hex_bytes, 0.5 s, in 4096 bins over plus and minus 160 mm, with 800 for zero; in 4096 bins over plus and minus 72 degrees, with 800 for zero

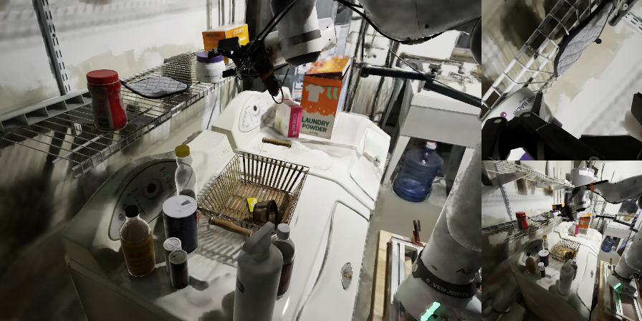R -67 242 927, -90 35 25, -43 -74 -52, 84. Camera 639, 2 52 85, 100 -4 0

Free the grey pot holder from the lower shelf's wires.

7FA8047FD800800800002
